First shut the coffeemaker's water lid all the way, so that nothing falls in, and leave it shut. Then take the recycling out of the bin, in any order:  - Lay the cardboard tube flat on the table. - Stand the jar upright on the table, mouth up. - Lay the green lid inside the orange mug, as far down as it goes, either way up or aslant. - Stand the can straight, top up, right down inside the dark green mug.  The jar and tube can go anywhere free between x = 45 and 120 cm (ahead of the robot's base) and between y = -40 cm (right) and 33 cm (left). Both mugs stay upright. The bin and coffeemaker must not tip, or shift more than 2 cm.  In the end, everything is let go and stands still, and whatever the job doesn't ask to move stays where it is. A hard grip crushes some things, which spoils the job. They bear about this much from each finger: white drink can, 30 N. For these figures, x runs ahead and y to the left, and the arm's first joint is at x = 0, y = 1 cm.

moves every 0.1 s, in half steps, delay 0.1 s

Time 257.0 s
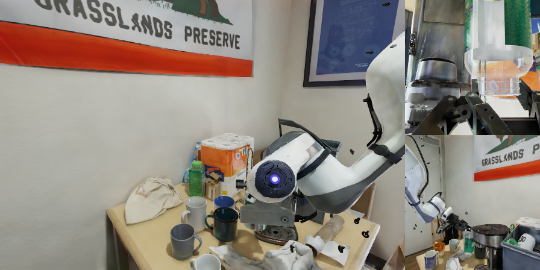C512 R550584410516547587401502517050e627478321

R499594497505496504490
R495570496505494506490
R490560497505494506490
R489550496505494506490
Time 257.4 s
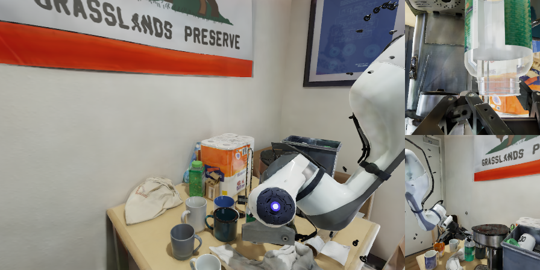C512 R552597410516547586402502518050e623483327

R489544496505494504490
R489540495505494504490
R487536494505494504490
R488532492505494504490
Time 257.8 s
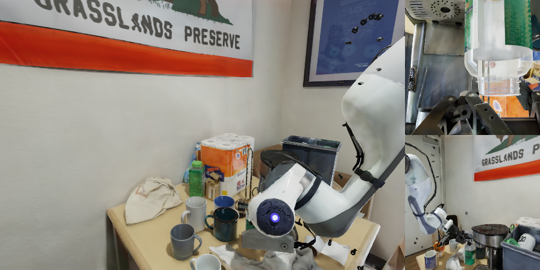C512 R552603411516547587402502518050e621486329

R488528492505494504490
R488526492505494504490
R488524492505494504490
R488524492505494504490
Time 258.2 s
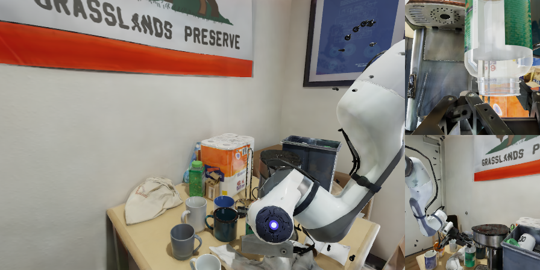C512 R552606411517547587402502518050e619488331

R488518492503494505490
R488514492503492505490
R488508492505492504490
R488508492505492504490
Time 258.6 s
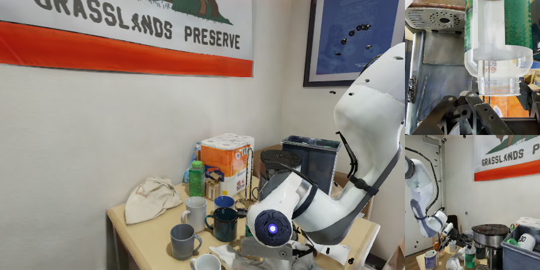C512 R552608411517547587402502518050e618489332

R488508490503494505490
R488508490503494505490
R491508489503494503490
R495506490
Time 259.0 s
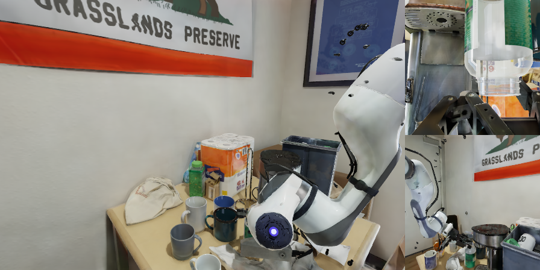C512 R551608411515546588401501517050e618489331

R500504494
R505502497
R504500499
R504498499
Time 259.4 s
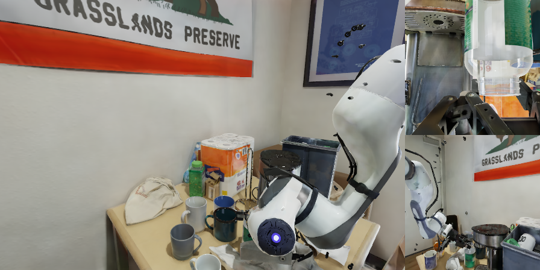C512 R550609410514545588401500515050e617490331

R503498497
R503498497
R503498497
R503498497
hold
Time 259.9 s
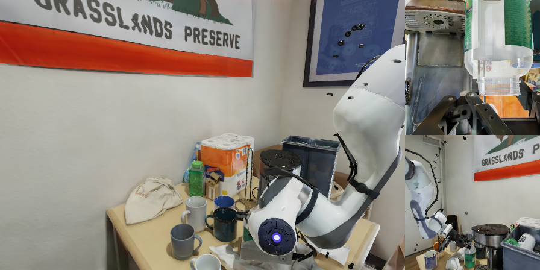C512 R550609410513545588401500515050e617489331

hold
hold
hold
hold
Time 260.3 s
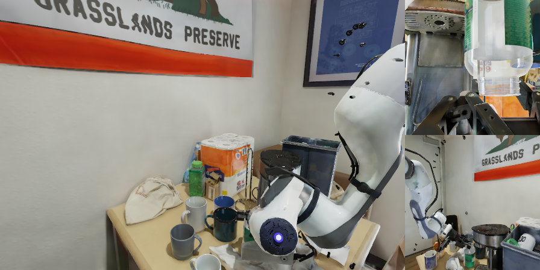C512 R550609410513545588401500515050e617489331

hold
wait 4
R498502499
R498504499
R498504499498500499521
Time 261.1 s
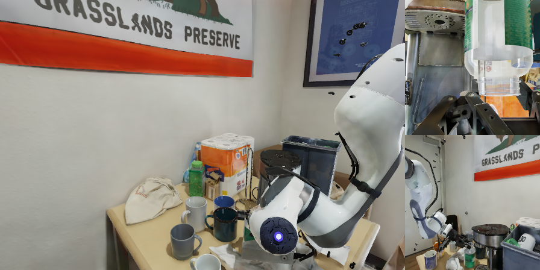C512 R551609410513545588401500515050e617489331

R498504499498500499522
R498504499498500499522
R500504500500500500514
R500504500
